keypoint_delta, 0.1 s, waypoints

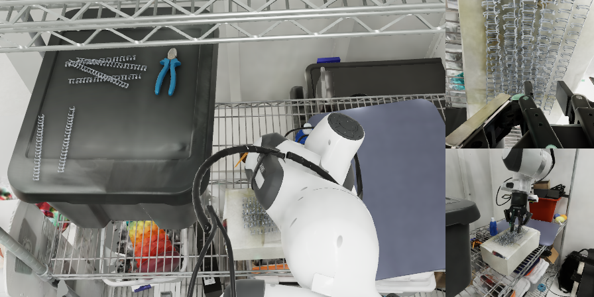R 79 1010 459, -28 96 -5, 16 0 -99, 32. Camera 1150, -5 84 54, 100 6 0

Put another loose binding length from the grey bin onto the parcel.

R500476500499499504501500495
